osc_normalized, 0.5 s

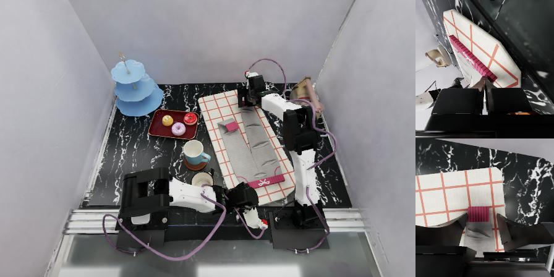R 583 -159 39, 72 10 -69, 16 -99 2, 77. L 120 -111 43, 35 -61 -71, -35 62 -70, 0. Camera -124 33 850, 51 2 -86, 0 -100 -3

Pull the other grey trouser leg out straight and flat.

[-0.514, 0.279, 0.523, 0.107, -0.200, 0.222, -0.71, 0.001, -0.001, 0.003, 0.000, 0.000, 0.000, 1.00]
